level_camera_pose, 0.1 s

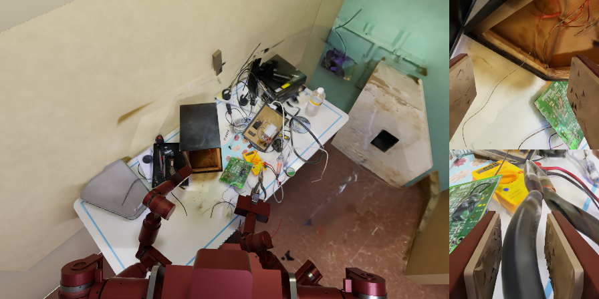R 137 1082 370, 22 44 87, 96 8 -28, 20. L -178 1036 442, 31 70 64, 70 -63 35, 46. Camera 1198, 0 88 48, 100 0 0
R534770343522544587596508472020 L456759360531570564570437535046

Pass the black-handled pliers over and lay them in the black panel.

R530764344508557582590531470000 L465758358545563563552424539046
